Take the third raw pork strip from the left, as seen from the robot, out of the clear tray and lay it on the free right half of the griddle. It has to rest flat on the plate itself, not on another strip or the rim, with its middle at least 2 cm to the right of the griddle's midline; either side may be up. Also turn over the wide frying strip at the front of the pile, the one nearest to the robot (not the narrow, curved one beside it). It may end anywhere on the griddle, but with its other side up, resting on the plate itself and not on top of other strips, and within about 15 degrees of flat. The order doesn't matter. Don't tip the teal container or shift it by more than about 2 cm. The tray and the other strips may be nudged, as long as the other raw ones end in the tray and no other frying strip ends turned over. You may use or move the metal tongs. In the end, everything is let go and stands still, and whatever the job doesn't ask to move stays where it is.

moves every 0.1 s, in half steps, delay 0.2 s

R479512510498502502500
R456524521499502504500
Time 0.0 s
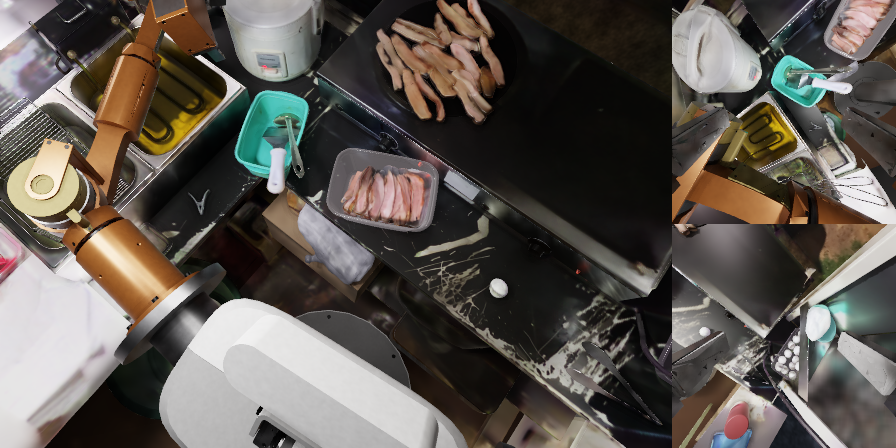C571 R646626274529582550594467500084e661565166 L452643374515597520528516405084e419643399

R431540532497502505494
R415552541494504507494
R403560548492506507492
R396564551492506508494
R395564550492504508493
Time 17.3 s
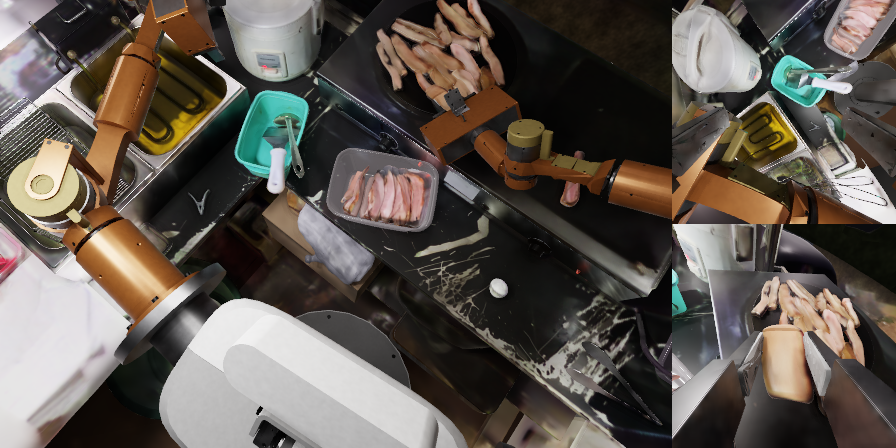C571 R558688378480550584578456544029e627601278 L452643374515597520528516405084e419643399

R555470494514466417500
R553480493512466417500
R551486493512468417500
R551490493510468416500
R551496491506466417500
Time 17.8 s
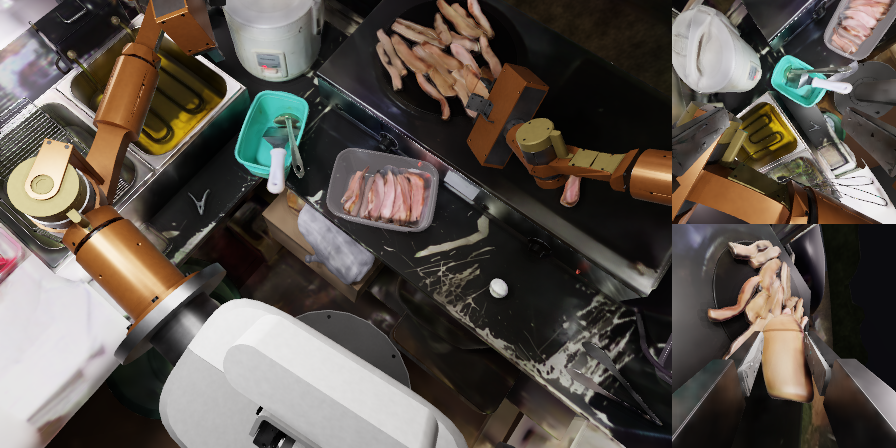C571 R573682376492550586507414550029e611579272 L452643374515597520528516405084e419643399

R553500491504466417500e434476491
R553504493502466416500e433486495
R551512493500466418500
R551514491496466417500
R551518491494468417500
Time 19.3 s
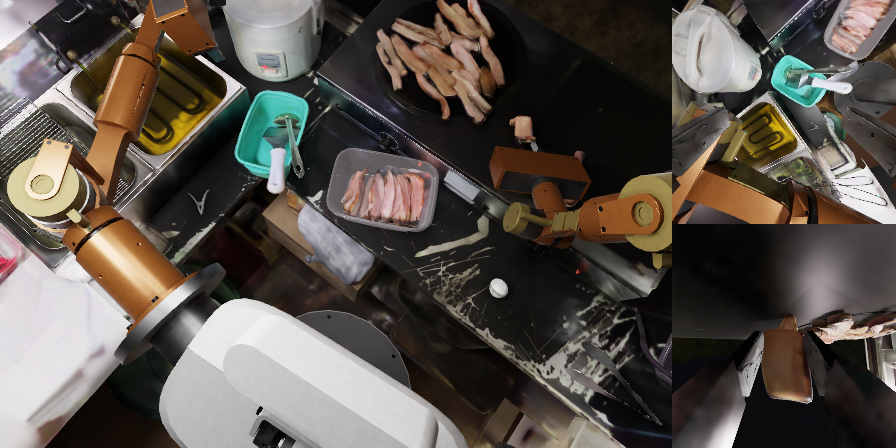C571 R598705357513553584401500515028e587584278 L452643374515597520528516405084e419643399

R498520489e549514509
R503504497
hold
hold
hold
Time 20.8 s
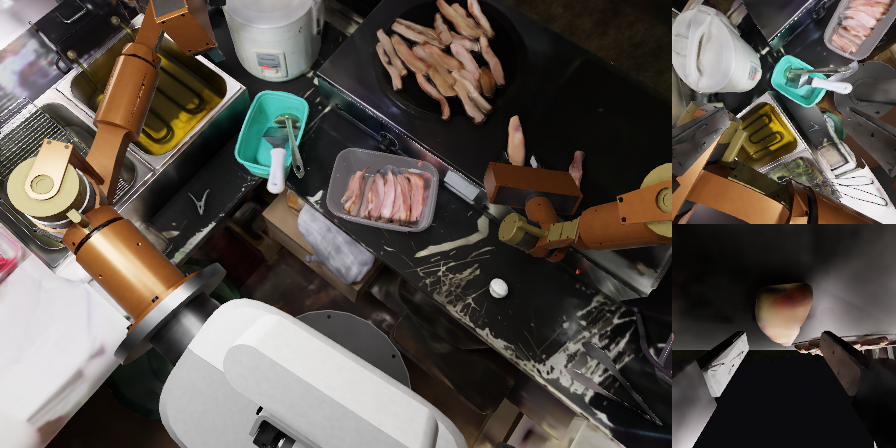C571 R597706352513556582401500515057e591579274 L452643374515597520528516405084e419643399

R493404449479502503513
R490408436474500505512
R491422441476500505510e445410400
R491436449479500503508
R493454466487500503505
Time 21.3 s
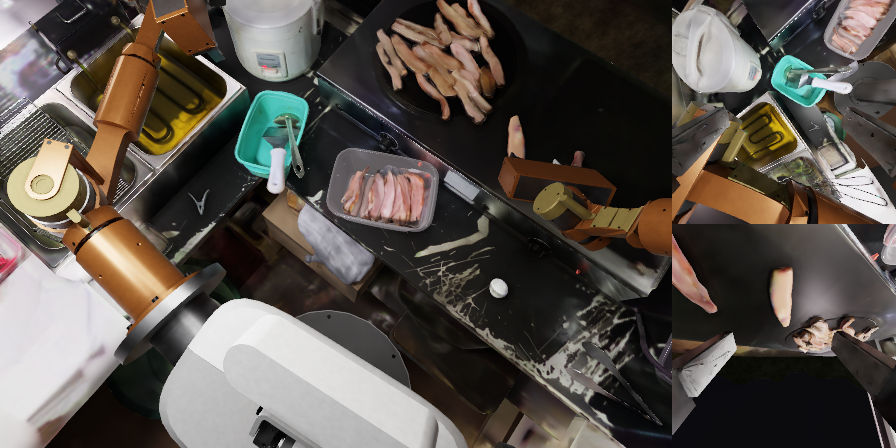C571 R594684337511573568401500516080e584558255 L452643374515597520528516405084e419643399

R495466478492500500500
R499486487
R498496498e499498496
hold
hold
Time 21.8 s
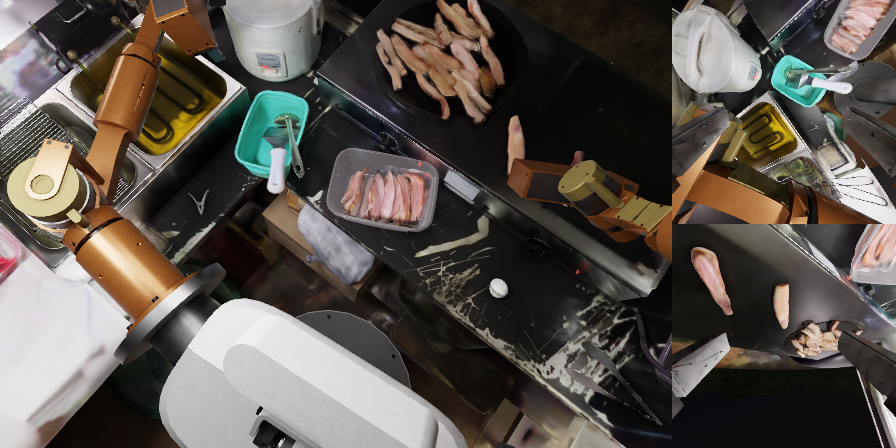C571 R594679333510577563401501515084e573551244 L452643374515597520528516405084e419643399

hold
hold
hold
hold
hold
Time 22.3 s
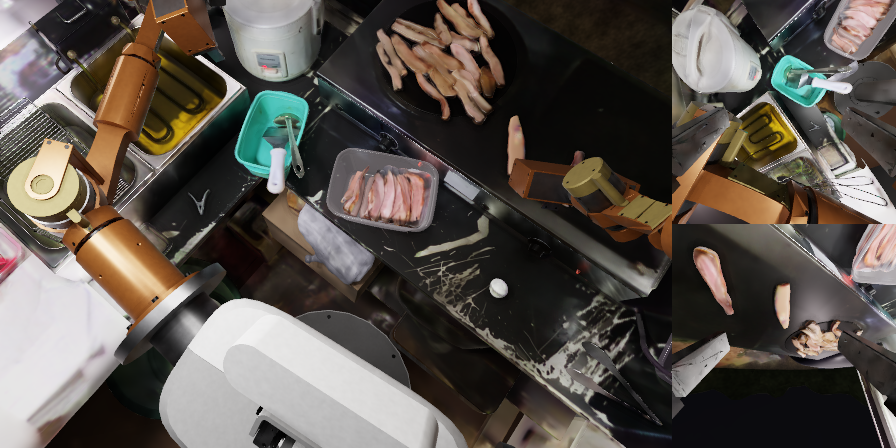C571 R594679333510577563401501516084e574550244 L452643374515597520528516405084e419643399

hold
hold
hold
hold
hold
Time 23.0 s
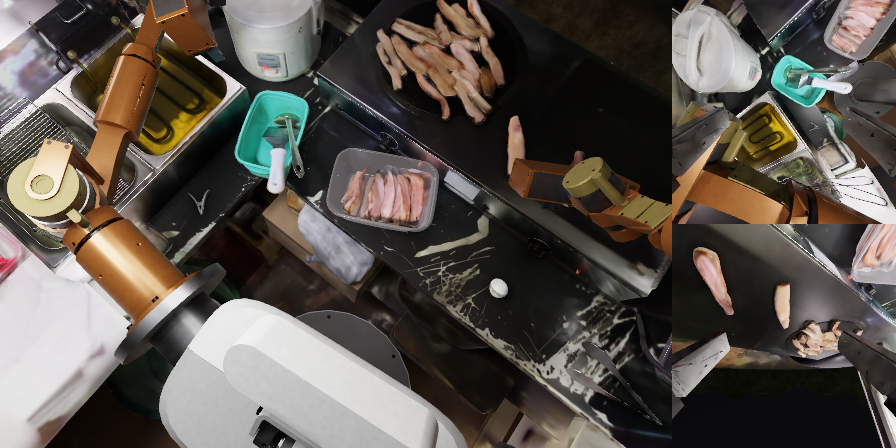C571 R594679333510577563401500516084e574550244 L452643374515597520528516405084e419643399

done
